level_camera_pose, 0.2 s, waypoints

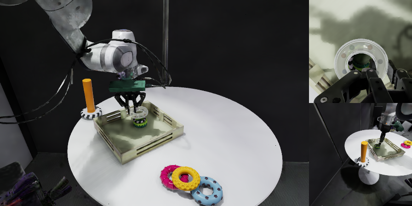R -102 462 756, 4 100 1, -100 4 2, 23. Camera 548, 0 49 87, 100 1 0
R474616439504600501400504502023

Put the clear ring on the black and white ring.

R475619442500600500400500502000
